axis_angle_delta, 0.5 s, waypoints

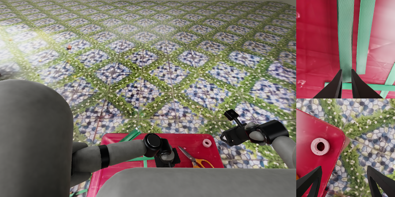R 425 -318 103, 40 17 -90, 41 -91 1, 65. L 311 -13 34, 0 2 -100, -22 97 2, 12. Base. Camera 63 60 733, 69 1 -72, 1 -100 0

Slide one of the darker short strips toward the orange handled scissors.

right position: 0.0 0.0 0.0; rotation: -0.14 -0.91 -0.38 0.1; gripper: 6.6
left position: -0.2 -1.0 -1.9; rotation: -0.26 0.35 -0.90 0.6; gripper: 0.8
base: 0.0 0.0 0.0
